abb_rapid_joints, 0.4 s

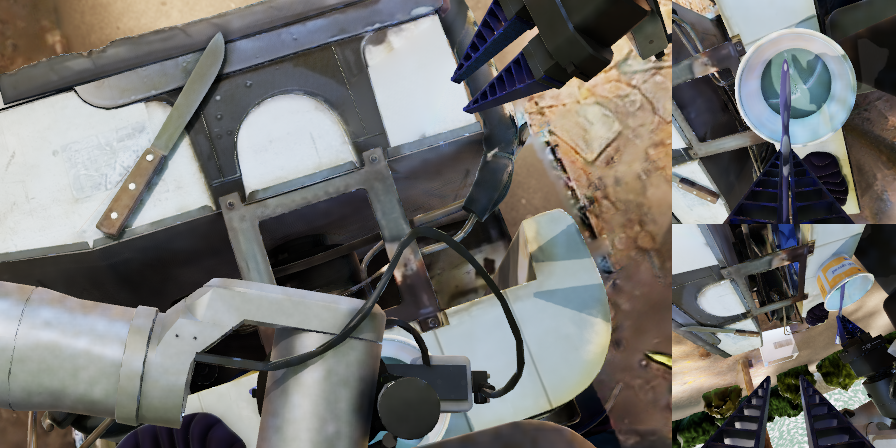R joints -88 -64 62 -52 -139 98 24, 420 -165 247, -21 67 -71, -96 0 29, 31. L joints -103 41 -73 -129 90 83 80, 228 3 123, 8 -9 -99, -97 23 -10, 8. Camera 138 22 1011, 25 -7 -96, -26 -97 0
T_ROB_R: MoveAbsJ [-87.5,-63.7,62.4,-52.5,-139.2,97.9,23.8], vmax, fine, tool0;
T_ROB_R: g_MoveTo 30.8;
T_ROB_L: MoveAbsJ [-102.8,41.2,-73.3,-128.7,89.6,83.1,80.1], vmax, fine, tool0;
T_ROB_L: g_MoveTo 8.3;

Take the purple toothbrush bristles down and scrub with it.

T_ROB_R: MoveAbsJ [-86.4,-63.3,61.9,-50.4,-141.6,96.6,26.8], vmax, fine, tool0;
T_ROB_R: g_MoveTo 31.9;
T_ROB_L: MoveAbsJ [-98.0,56.2,-67.3,-138.4,80.9,76.1,80.1], vmax, fine, tool0;
T_ROB_L: g_MoveTo 0.0;
